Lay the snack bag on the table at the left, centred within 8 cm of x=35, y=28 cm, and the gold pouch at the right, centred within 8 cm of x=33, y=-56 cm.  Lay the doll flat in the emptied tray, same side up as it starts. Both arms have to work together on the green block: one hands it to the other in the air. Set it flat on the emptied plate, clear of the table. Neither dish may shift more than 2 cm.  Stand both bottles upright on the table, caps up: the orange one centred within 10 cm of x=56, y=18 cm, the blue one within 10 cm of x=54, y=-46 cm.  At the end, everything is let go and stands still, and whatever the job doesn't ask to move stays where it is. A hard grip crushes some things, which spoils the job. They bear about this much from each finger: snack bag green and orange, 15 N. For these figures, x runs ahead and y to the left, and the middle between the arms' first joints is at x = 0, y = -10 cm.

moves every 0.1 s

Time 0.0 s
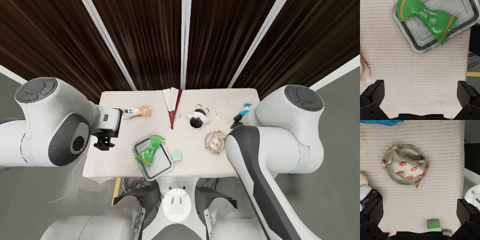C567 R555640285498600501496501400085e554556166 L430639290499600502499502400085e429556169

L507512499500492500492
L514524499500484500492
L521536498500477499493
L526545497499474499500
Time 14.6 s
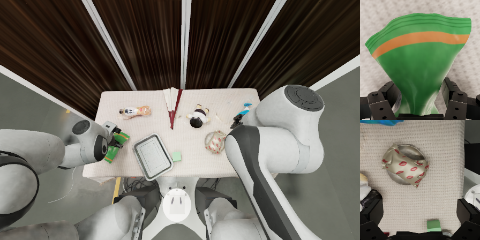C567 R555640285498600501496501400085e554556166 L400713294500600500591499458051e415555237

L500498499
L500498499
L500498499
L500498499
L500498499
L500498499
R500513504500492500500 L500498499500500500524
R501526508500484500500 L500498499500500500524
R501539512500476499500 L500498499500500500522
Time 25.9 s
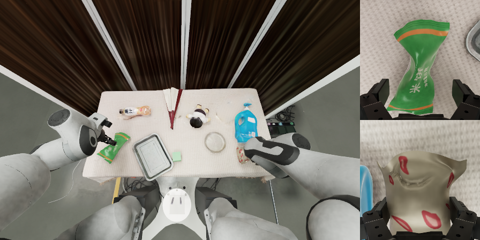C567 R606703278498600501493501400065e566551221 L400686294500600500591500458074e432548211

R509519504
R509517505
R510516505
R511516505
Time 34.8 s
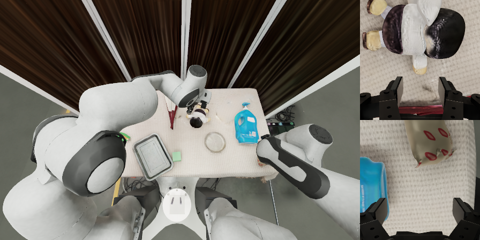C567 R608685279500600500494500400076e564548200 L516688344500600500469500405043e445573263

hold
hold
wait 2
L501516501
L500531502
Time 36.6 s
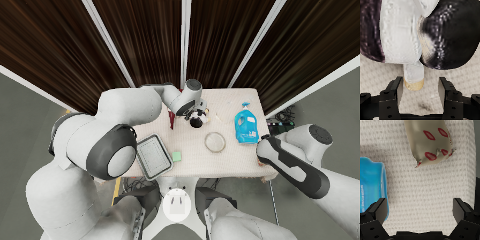C567 R608685279500600500493500400076e564548200 L513707342499600500469500405043e447580268

L507518508
L507515508
L507513508
L507510508
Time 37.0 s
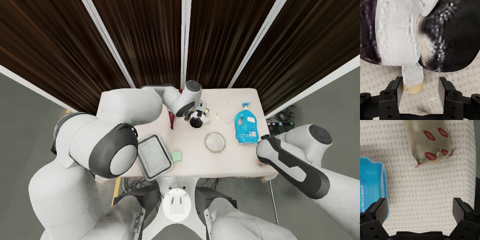C567 R608685279500600500493500400076e564548200 L513709342499600500469500405043e448581269

L507509508
L507508508
L507508508
L507508508
L506507506
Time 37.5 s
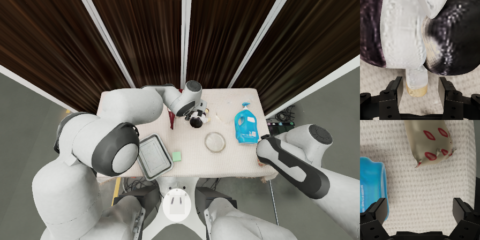C567 R608685279500600500494500400076e564548200 L514710343500600500469500405043e448582270

L504504504
L502501502
hold
L499496499
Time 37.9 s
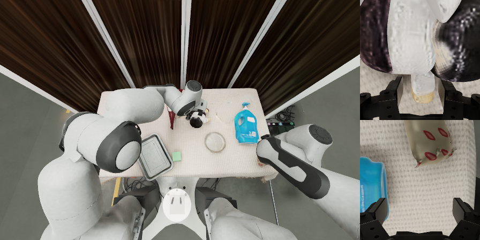C567 R608685279500600500494500400076e564548200 L516712345501600500470500405043e449585271

L498496498
L498497497
L498497497
L498497497
L498497497
L498497497
L498497497
L498498497
L498498497
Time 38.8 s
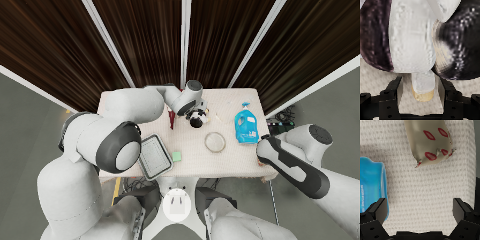C567 R608685279500600500494500400076e564548200 L515711345500600500469500405043e449584271

L498499497
L499500497
L499501497
L499501498
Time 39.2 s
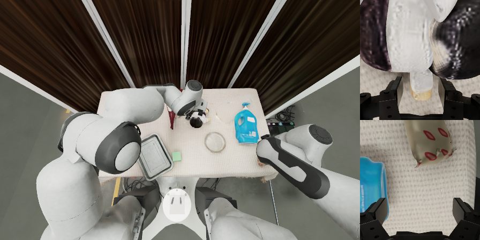C567 R608685279500600500494500400076e564548200 L515711344500600500469500405043e449584271

hold
hold
hold
L500500501500500499460
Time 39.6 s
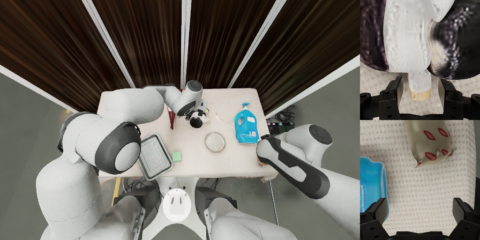C567 R608685279500600500494500400076e564548200 L515711344499600500469500405042e449584271

L500500501500500499460
L500500501500500499460
L500500501500500499473
L500500501500500499483
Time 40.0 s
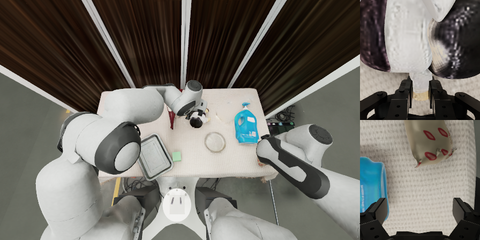C567 R608685279500600500493500400076e564548200 L515711344499600500469500405018e448584271

L501500501500500499482
L501480500500500499482
L501460500
L500441498500501500490
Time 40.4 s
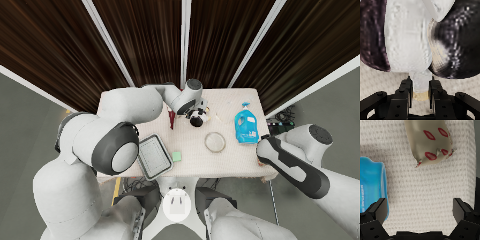C567 R608685279500600500494500400076e564548200 L515709345501600501469501405018e448583270

L497428495499502501490
L490441485498509501490
L483459477497516500490
L477483470496521500490
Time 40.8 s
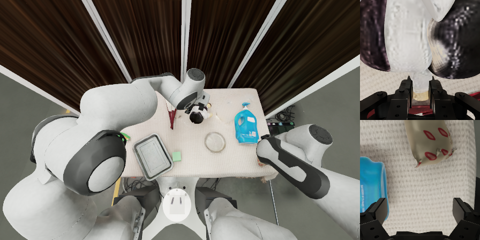C567 R608685279500600500494500400076e564548200 L513690344499600503460503408018e444572262

L473499466496524500490
L472506466496526499490
L474506467497526498490
L475503468498527498490
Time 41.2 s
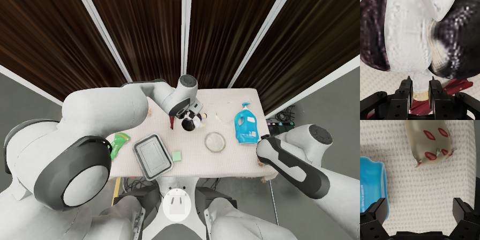C567 R608685279500600500494500400076e564548200 L504692335498600501438500422018e439567258

L475499469498527498490
L475497470499527498490
L475496471499527498490
L475497471499526498490
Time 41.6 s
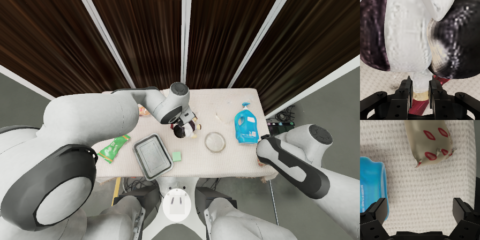C567 R608685279500600500494500400076e564548200 L496693326499600500418499442018e435563252

L475497471499526498490
L475497471499526498490
L476497472500526498490
L475496473500526498490
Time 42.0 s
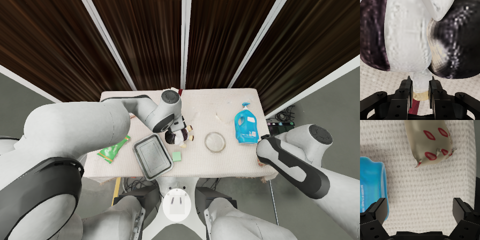C567 R608685279500600500494500400076e564548200 L489695319499600499407499464018e433559247

L475496473500526499490
L475496474500526499490
L475496474501526499490
L476495475501526499490
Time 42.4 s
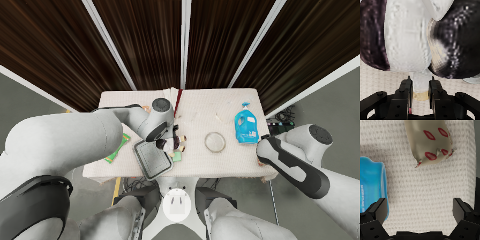C567 R608685279500600500494500400076e564548200 L481696310499600498400499491018e432555240

L475495476502527499490
L475495477502527499490
L475495478502527499490
L474495478502526500490
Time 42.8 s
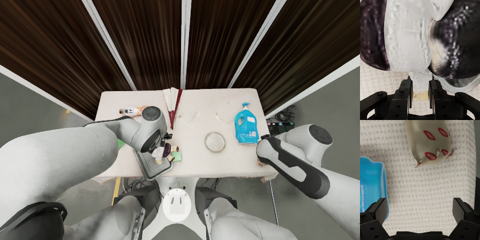C567 R608685279500600500494500400076e564548200 L472698300500600497403501522018e434552231

L475495479503526500490
L477498481503525500490
L478501482503525500490
L487509490503517500490
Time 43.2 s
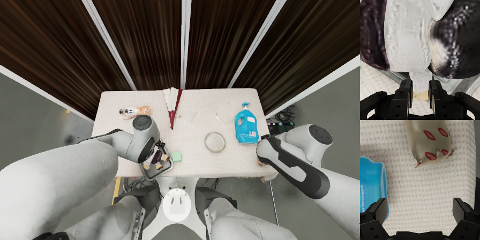C567 R608685279500600500494500400076e564548200 L463700292499600498411500546018e438550224

L495514497503511499490
L501517504502506498490
L506518507501503497490
L510519508499501496490
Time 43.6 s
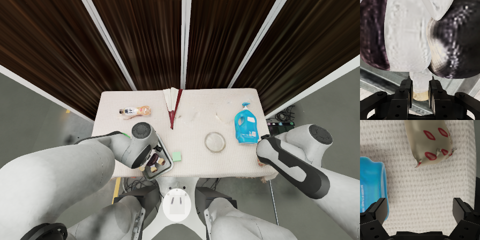C567 R608685279500600500494500400076e564548200 L459704289496600501416496553018e436550226

L512518508498500495490
L513514509498500495490
L514511511499500496490
L514509514500499497490
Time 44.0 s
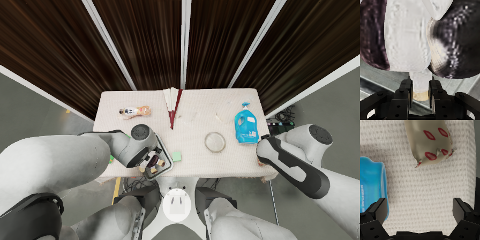C567 R608685279500600500494500400076e564548200 L459708288498600500416498554018e431552232

L513509515
L513509515
L512508514
L512506514
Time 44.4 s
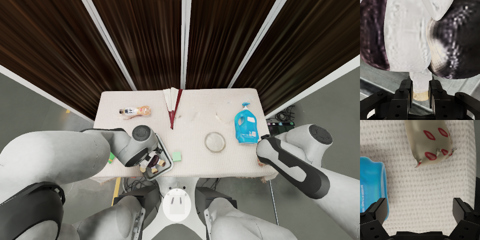C567 R608685279500600500494500400076e564548200 L460710288498600500415498553018e430553235

L511504514
L511503514
L511503514
L511503514
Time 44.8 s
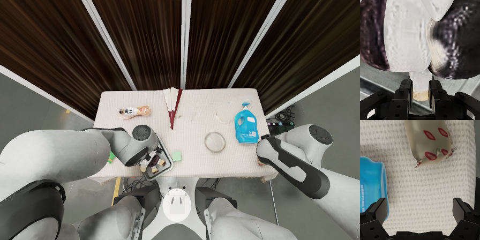C567 R608685279500600500494500400076e564548200 L460710289498600500415498553018e430553236

L510503513
L508503509
L504503505
L501502501
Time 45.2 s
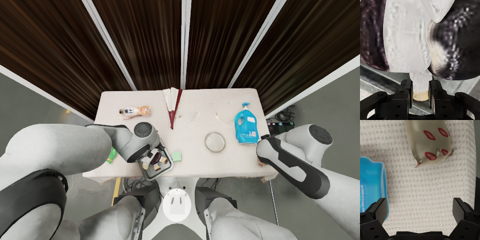C567 R608685279500600500494500400076e564548200 L463711292500600500415500553018e429555239

hold
L498499498
L498499498
L498499498
L498499498
L498499498
L498499498
L498499498
L498499498
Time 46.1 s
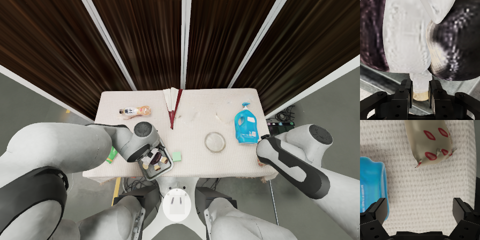C567 R608685279500600500494500400076e564548200 L463711292500600500415500553018e428555240

L498499498500501500519
L498498498500501500519
L498499498500501500519
L498499498500501500511
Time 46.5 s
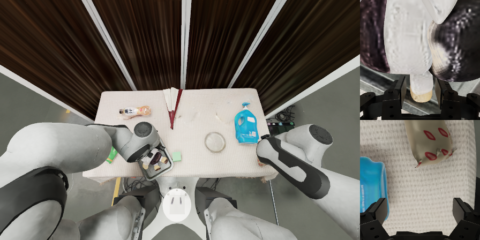C567 R608685279500600500494500400076e564548200 L463711291500600500415501553036e429555240

L498489499
L499480500
L497471501
L493465501
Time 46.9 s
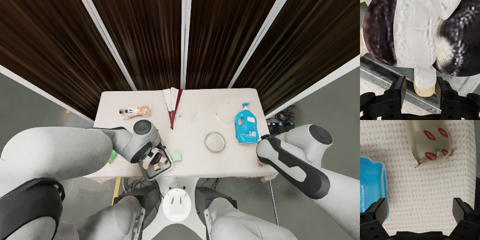C567 R608685279500600500494500400076e564548200 L465707291504600497415504553036e431553235

L490452500503499503500
L489440499503498505500
L493444498504492505536e550492404
L500449499505487505536e536497417
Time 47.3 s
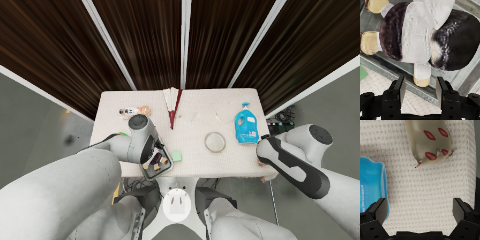C567 R608685279500600500494500400076e564548200 L463697290502600495414505550038e442549217

L508463499505482503535
L512477496503477500523
L513489493502474498511
L513495493501472498500
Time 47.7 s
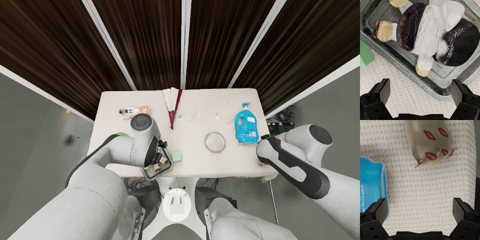C567 R608685279500600500494500400076e564548200 L466687290498600499406499533072e448550202

L515497492501472498500
L517498492501471498500
L517497492501471499500
L516497493502470499500
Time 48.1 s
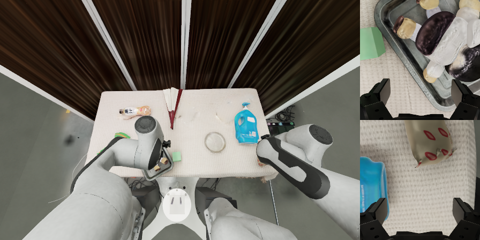C567 R608685279500600500494500400076e564548200 L470688287499600498400499503072e449550201

L515497494502470499500
L514497495502470499500
L513497495502470500500
L513497495502470500500
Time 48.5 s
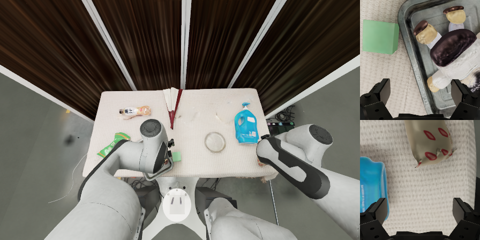C567 R608685279500600500494500400076e564548200 L475689284499600499404499474072e451551199

L514497496502470499500e510505486
L515496496502470499500e510505487
L516496496501470499500
L518497496501470498500
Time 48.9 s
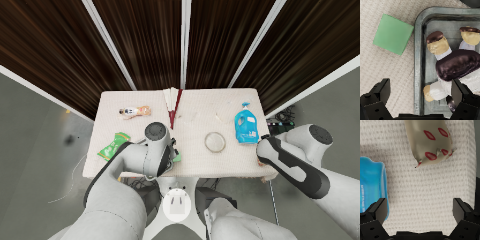C567 R608685279500600500494500400076e564548200 L478689282499600499415498447072e453552197

L519496496501470498500
L520496498502470498500
L520495499502470499500
L520495499502470499500
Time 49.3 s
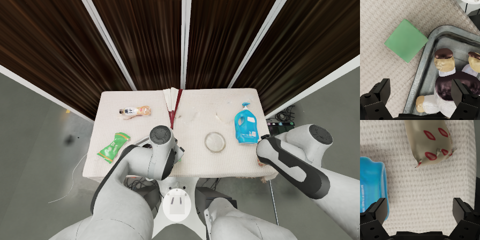C567 R608685279500600500494500400076e564548200 L482690279499600499435498424072e455553194

L520495499502471499500
L520495499502471498500
L520495499501470498500
L520495499501470498500
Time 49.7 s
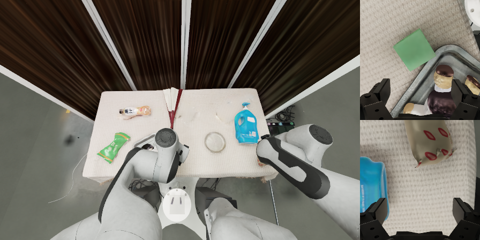C567 R608685279500600500494500400076e564548200 L486691277499600499455498410072e458554192

L516495501501479499500
L516495502502481499500
L516495502502481498500
L516495502502481498500
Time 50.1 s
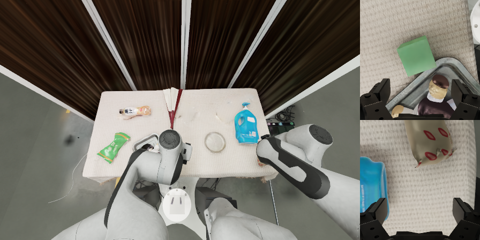C567 R608685279500600500494500400076e564548200 L489691275498600499477498403072e460555189

L516495502502481498500
L516495502502481498500
L517496502502481498500
L515496503502485498500
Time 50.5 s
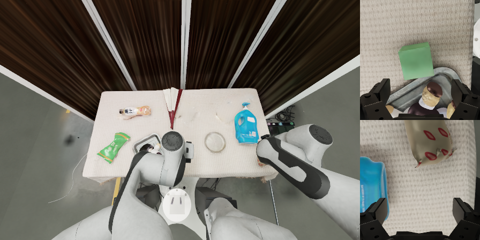C567 R608685279500600500494500400076e564548200 L491691274499600499495499400072e462557187

L513495504502490498500
L511495505501494498500
L510495505501496498500
L510495506501497498500
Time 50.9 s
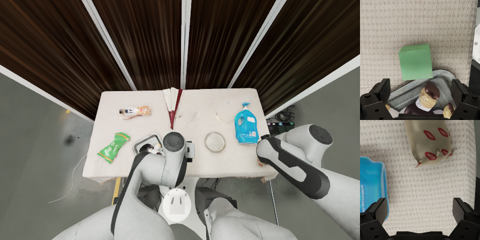C567 R608685279500600500494500400076e564548200 L492691274498600499499499400072e463557186

L510495506501497498500
L508496505501498498500
L505497503
L502498502
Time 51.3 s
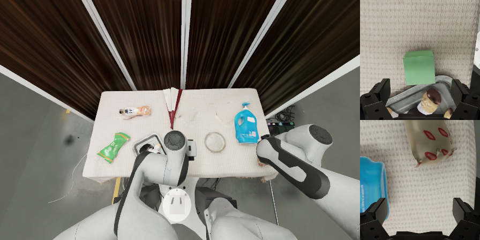C567 R608685279500600500494500400076e564548200 L495690275500600500502500400072e464558185

hold
hold
hold
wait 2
L499516499500496500500
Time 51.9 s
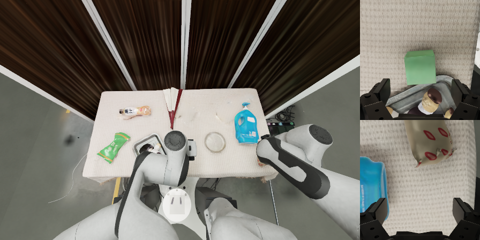C567 R608685279500600500494500400076e564548200 L494690275500600500502500400072e465559185

L498528500500492500500
L498532500500491500500
L500531500500492499500
L504526499499495497500
